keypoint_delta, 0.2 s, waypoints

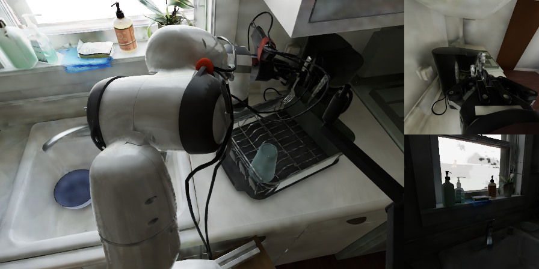R 322 545 696, 96 22 16, 18 -8 -98, 15. Camera 835, 0 78 62, 100 0 0

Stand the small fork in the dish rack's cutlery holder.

R529491538503487490498490520
